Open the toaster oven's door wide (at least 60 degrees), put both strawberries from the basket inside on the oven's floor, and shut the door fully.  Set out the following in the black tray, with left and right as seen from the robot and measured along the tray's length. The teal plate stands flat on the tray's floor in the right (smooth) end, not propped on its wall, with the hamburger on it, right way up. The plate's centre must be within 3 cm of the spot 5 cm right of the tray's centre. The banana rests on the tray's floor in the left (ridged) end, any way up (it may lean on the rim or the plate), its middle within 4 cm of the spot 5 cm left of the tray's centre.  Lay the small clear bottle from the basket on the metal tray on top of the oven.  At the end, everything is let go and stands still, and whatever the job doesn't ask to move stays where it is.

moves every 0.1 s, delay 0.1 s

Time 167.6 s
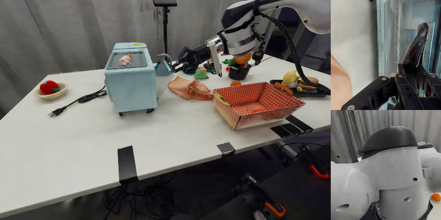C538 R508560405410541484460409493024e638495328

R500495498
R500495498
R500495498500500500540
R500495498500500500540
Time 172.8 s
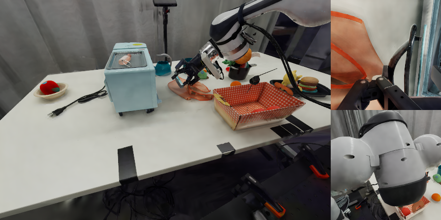C538 R511579406426566487435425488067e627486331

hold
hold
hold
hold
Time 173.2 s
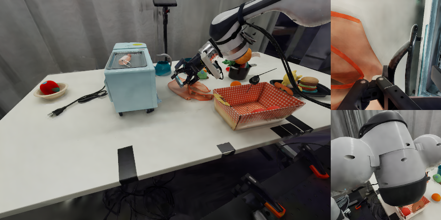C538 R511579406426566487436425488067e627486331

R502501499
R502500500
R502500500
R502500500
R520485503500500500506
R537469506500500500506
R549464501500501498505
R556465494500501494500
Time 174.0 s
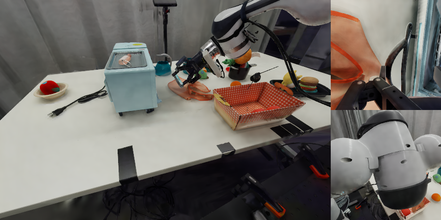C538 R515573408424564487437423489073e630484329

R552474485500501492500
R545484477499503484500
R539491473498506478500
R539494468498509473500
